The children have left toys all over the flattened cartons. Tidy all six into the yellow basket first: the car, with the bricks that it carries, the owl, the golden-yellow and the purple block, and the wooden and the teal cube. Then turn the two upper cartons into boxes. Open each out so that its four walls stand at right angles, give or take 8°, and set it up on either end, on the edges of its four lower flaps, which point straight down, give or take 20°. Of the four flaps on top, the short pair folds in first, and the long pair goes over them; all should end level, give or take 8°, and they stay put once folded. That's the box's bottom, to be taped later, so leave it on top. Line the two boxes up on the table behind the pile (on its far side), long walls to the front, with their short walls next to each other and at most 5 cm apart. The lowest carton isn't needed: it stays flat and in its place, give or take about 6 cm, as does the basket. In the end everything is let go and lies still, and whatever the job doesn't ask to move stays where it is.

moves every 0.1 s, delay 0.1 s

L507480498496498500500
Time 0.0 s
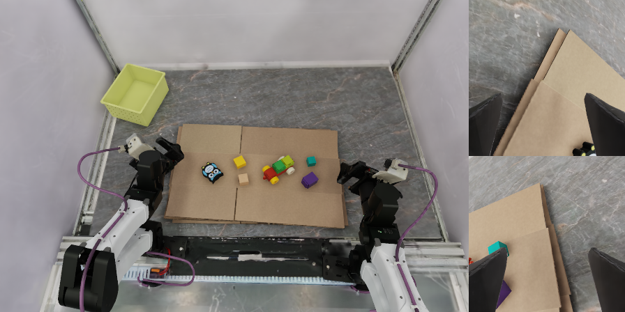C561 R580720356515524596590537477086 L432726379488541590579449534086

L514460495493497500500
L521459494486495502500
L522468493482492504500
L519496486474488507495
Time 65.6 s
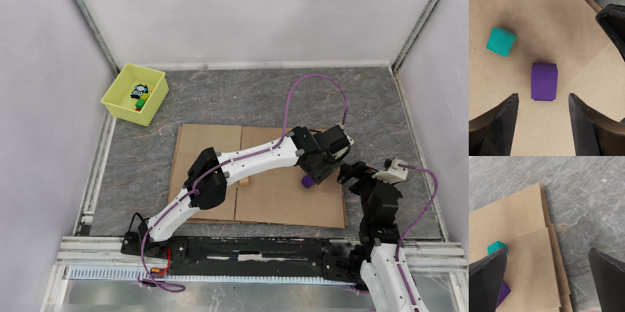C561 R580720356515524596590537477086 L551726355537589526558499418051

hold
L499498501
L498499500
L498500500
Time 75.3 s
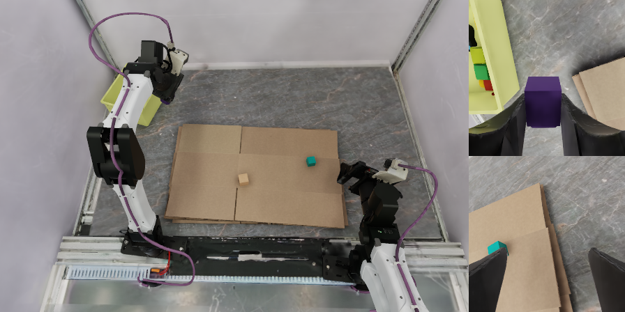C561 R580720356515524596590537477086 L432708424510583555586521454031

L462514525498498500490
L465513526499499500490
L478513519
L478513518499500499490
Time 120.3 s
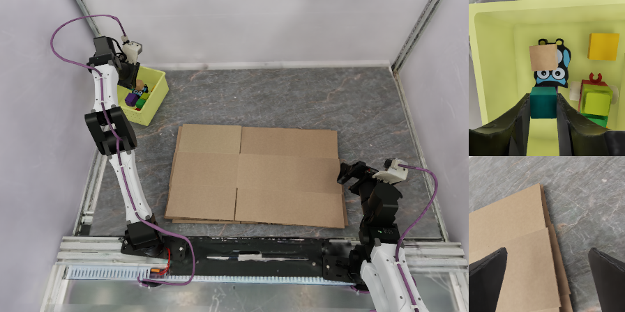C561 R580720356515524596590537477086 L391728455509580559592517464024

L497532509
L498535508497500500490
L499534508
L499528508
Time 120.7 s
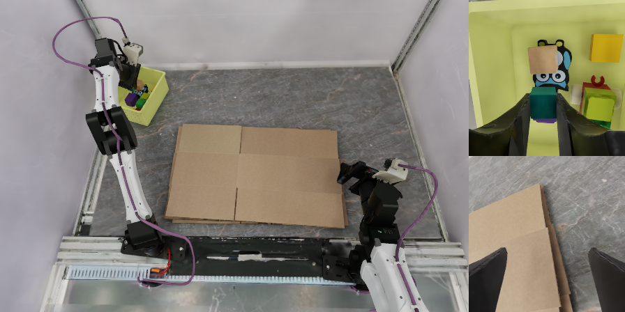C561 R580720356515524596590537477086 L391730455509580559592516464024

L499523506
L499520506
L498520506
L498520505
L498520505
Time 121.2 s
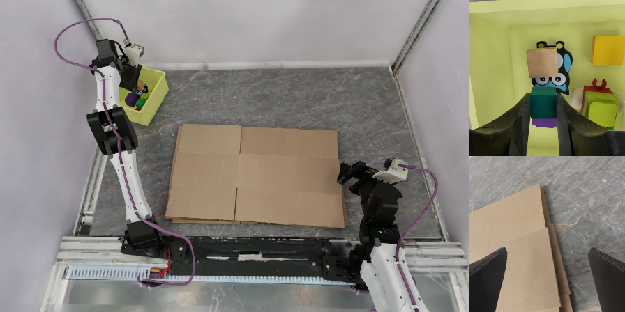C561 R580720356515524596590537477086 L391732456509581558592516464024

L499519505
L499513505
L499506503
L499507501
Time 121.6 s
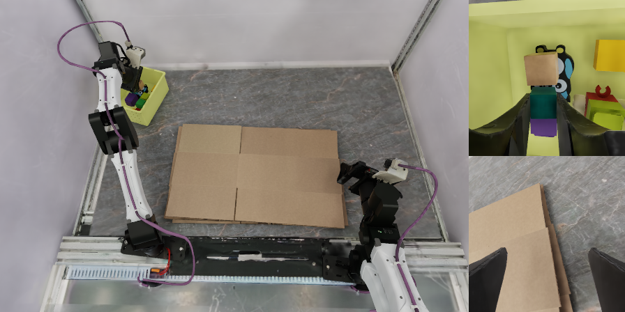C561 R580720356515524596590537477086 L391736457509581558592516464024

L499505499
hold
L499494500
L499494500
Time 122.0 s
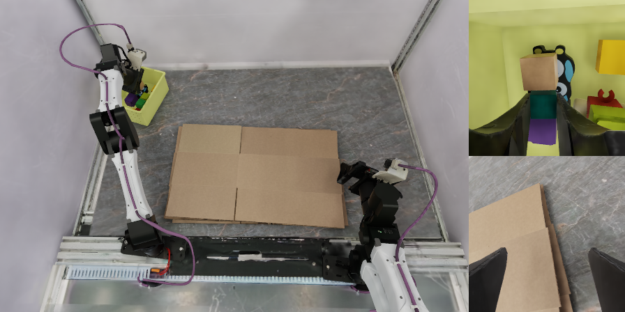C561 R580720356515524596590537477086 L391739457509582557592516464024

L499494500
L499494500
L499494500
L499495500
L499495500
L500495500
L500495500
L499495500
L499495500
L500495500
L500495500
R499496504500494497500 L500495500501500500514
R498492509500488494500 L500496500501500500513
R496492510500484492500 L500481496502500500512
R493487512501482492500 L501468491503500500500
R489483511503481492500 L502457488504501500500
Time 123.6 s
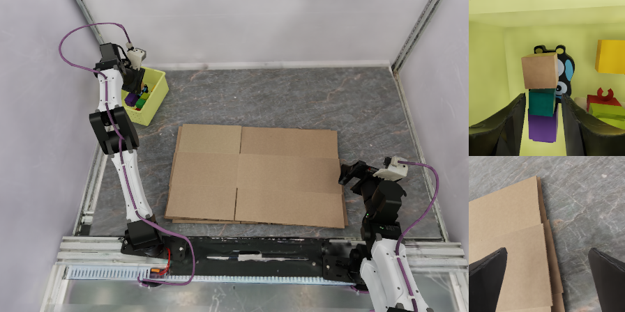C561 R581723357509529595592533481086 L391737457509581558592516464036

R488484510503481492500 L501451488505501500500
R489486509502482492500 L500453490505501500500
R490489508501483493500 L500463488503501499500
R491490508501482493500 L509472486501499500500
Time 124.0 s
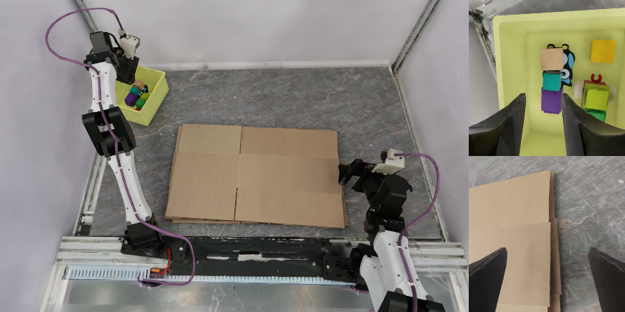C561 R580722358498531595595529492086 L391720456507576565592521466036

R491492507500482493500 L517475485501498500500
R491494505499483494500 L522478486501498501500
R490493505499483494500 L530483486503497503505
R491493505499484494500 L537492486504497505505
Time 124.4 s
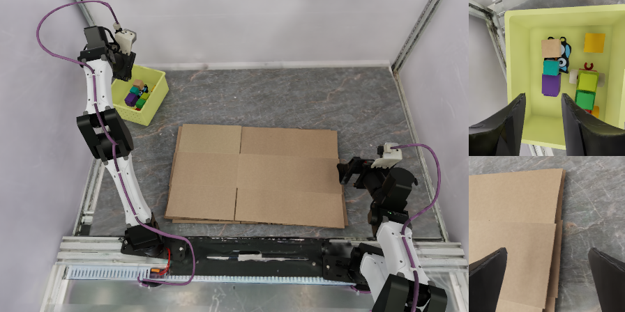C561 R578722360487533593597524505086 L392709451505574567592523468036

R492495505499484495500 L542501482503496506505
R493496503499487496500 L530502491503496505500
R493496502499487496500 L526501494504495505505
R492495502499486496500 L525504492504494505500
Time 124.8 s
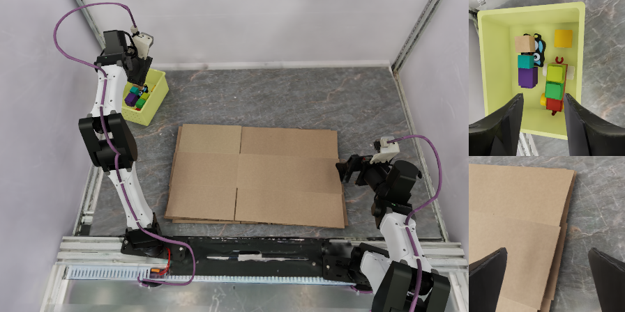C561 R577721362477536591596520517086 L406706443502573568590528467041

R492495504499485495500 L530511483502494506500
R494496503499488496500 L526508488502495505500
R493497502499487496500 L530503490504496505505
R493497501499487496500 L530504490504495505505
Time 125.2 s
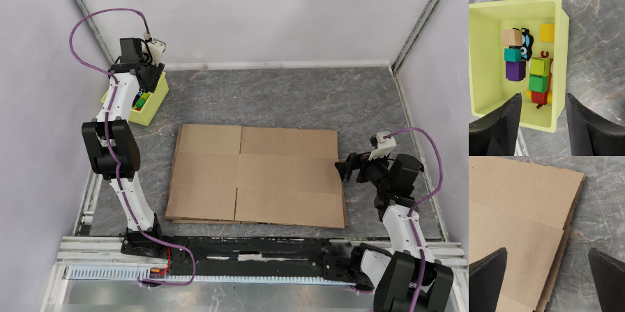C561 R576721363468538587595516527086 L416706437497571570589534470045

R493496502499485496500 L531509483503493506500
R494496501499488497500 L524508488502494505500
R493497501499487497500 L526507488503494505505
R492497501498487497500 L528507487503494506505
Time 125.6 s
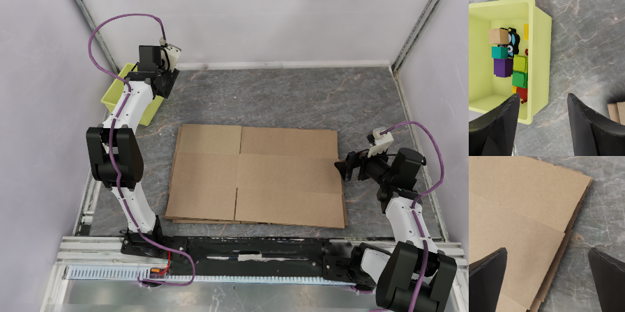C561 R575721364462540583592513536086 L426706432493569572588539472050

R491497502498485497500 L531510481502492507500
R492497500498488498500 L524508486501493505500
R489498499498486498500 L526509485501494506505
R486499498498485498500 L524511481500493507505
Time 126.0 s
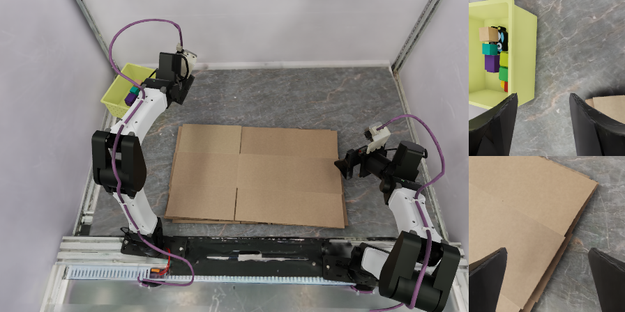C561 R575720366456543578589510545086 L437706427488567573586544474054

R485498500498483497500 L525515474498492509500
R486498499498485498500 L521513479498493507500
R485498498498485498500 L524516479498494508500
R485498498497484498500 L523520477497493509500
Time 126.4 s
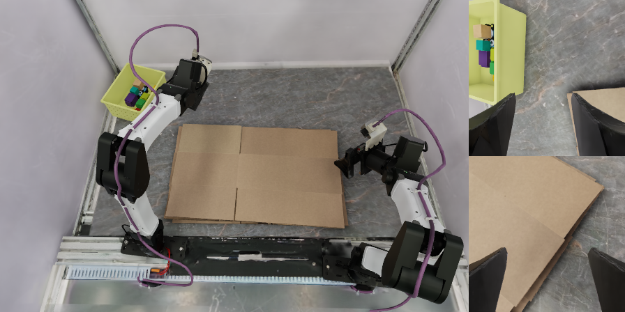C561 R574720367450547573585507553086 L447707421484565575584548476057

R485498499497483498500 L525524474496491511500
R486498498497485499500 L520522479496492510500
R485499496497485499500 L523520480497493510509
R485500495497485499500 L524517482498492510509
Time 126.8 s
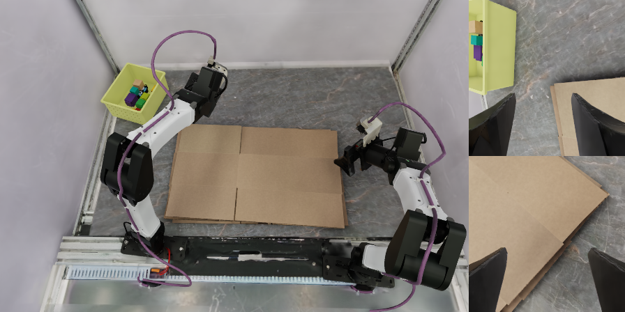C561 R573720369445550567579504561086 L457707415480563575582552479059

R484499497497484499500 L528514482499491511506
R486499497497486500500 L523512486499493510500
R485499496497486500500 L526511484500493510500
R485499496497485500500 L525512482500493511500
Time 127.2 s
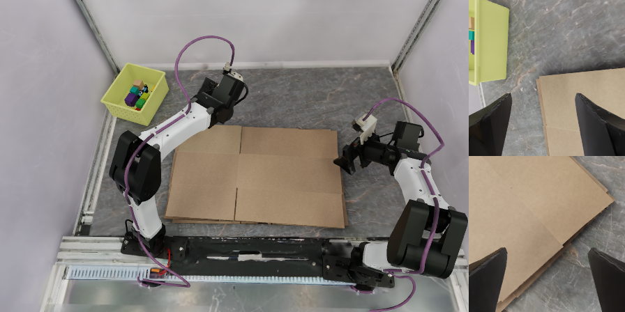C561 R573721370442553561573502568086 L466708411476561576581556481066

R484499497497483500500 L528513480501491513500
R485499497497486501500 L521515484500493512500
R486502496496486500500 L523516481500493513509
R487504495495486498500 L523514480500493513509
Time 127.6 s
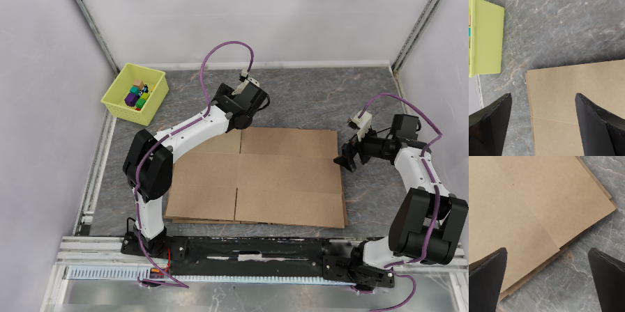C561 R572721372438557553565501576086 L477708404472558577579560484067

R488505497495485497500 L526511480501492514506
R490504496495488497500 L519512482500493513500
R489509496495487497500 L520520483500494515500
R488512498494485496500 L520525486501493516500
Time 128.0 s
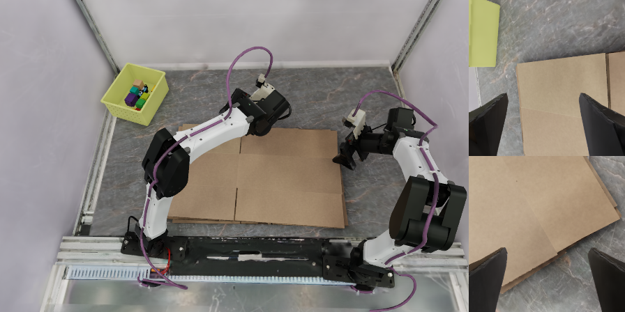C561 R571723373435561545557500582086 L488708400467556577577562487074

R488512500495486497500 L517525492501493515500
R488519499494490498500 L506534500500495515500
R489521495495494500500 L491535507499496514500
R489521496495497501500 L486533514499497513500
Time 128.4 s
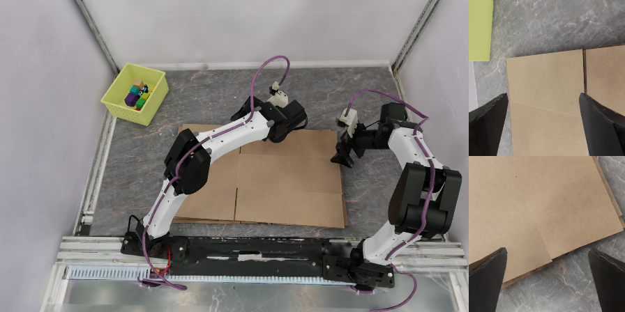C561 R569727376433564537548499588086 L495714398462554575574566490074

R490521496495498502500 L484533518499497512500
R491518494495498502500 L486533514499498513500
R491516494496499502500 L489533511498499512500
R491513495496499503500 L493530509498500511500
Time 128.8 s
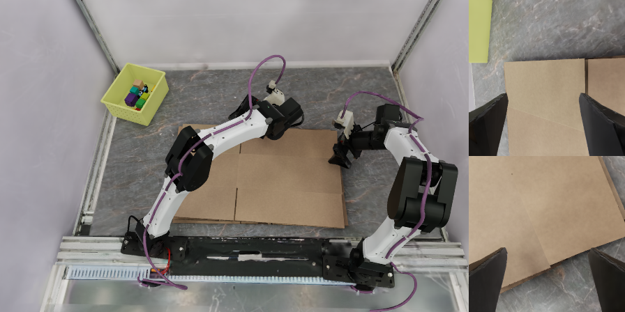C561 R569731377433565536547499588086 L493717402460553575575566492074

R491512495497499503500 L494529510499500510500
R491512495496498503500 L493529510498499510500
R490512494496498503500 L492530509498499510500
R490511493495498504500 L492531508498499510500
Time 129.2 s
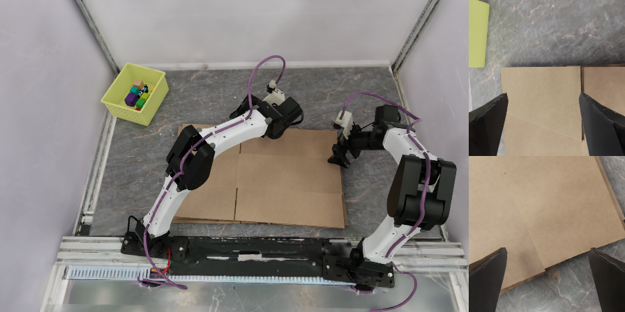C561 R569733379434565537547497588086 L494719405461553575575566493074

R490511493496498504500 L494529508498499509500
R490510493496498504500 L494528507498499509500
R490508492496499504500 L492527504497499510500
R489507490495499504500 L492525502497499510500
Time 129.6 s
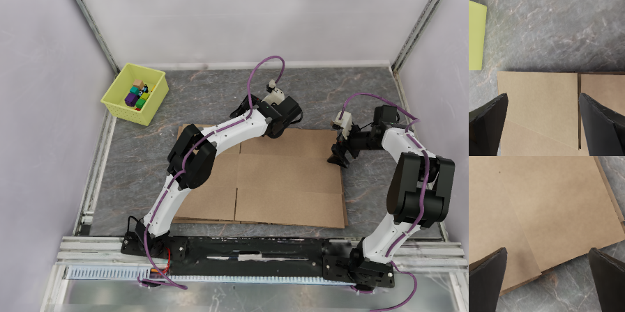C561 R569735380434565538547497588086 L494721407461553576575565493074

R489506489495498504500 L493522501497499510500
R489505489495498504500 L493522501497499510500
R489505489494498504500 L493522501497499510500
R490505489495499504500 L493519501498499509500
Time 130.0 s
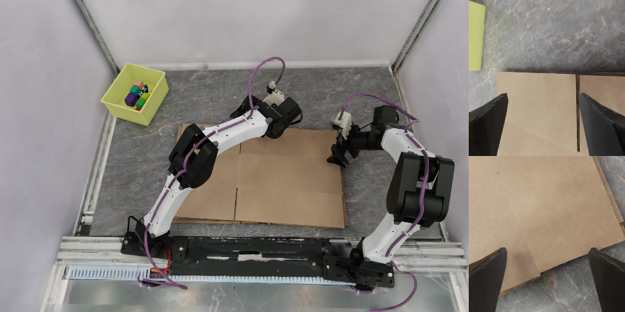C561 R569735380433564538547496588086 L494724407460553575574567493074

R492504490495499504500 L494509501499500507500
R495502492496500503500 L495499501501500504500
R497499496498500502500 L496494500
R498498499 L498495500
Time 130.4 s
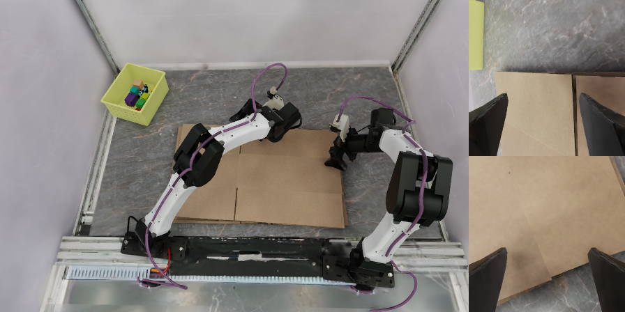C561 R567737378432564535546501589086 L493728407457551574569571491074

L499497499
L499498499
L500498499
L500498499
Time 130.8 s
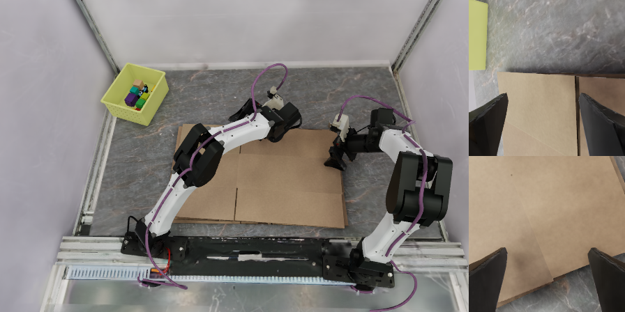C561 R566737378431564534546502589086 L492728408456550574569572492074

L500498499
L500498499
L500498499
L500498499
L500498499
L501497500
L501496500
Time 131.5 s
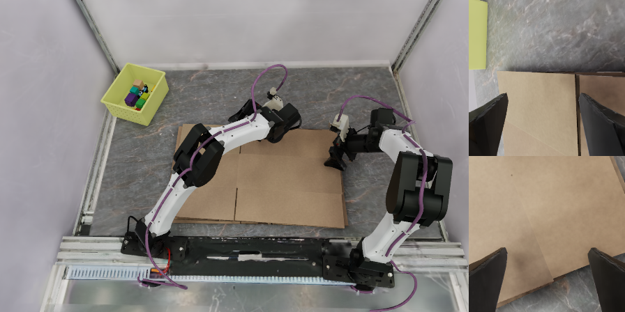C561 R566737378431564534546502589086 L492729407455550574568573491074

L502496501
L502497501
hold
hold
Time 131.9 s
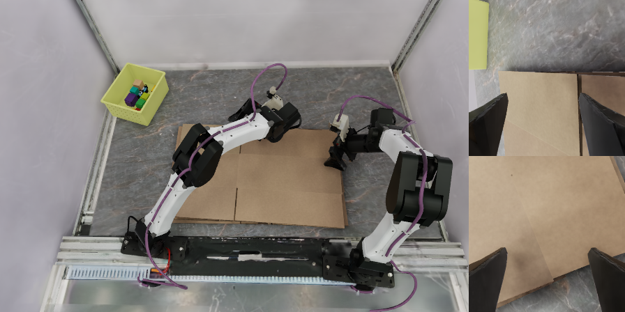C561 R566737378431564534546502589086 L492727407456550574569572492074

hold
L501503501
L500505501
L499507502
L498510502
L497511501
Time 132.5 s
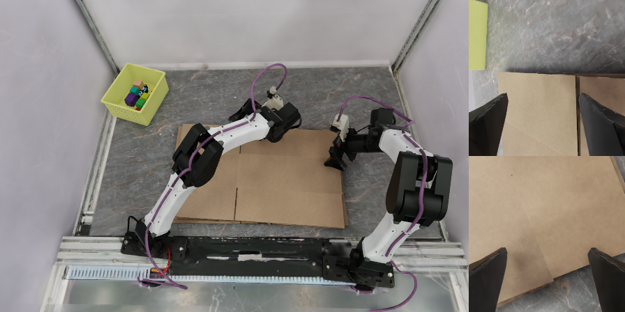C561 R566737378431564534546502589086 L492728407456550575569572492074

L498512501
L499512501
L499513500
L499514500
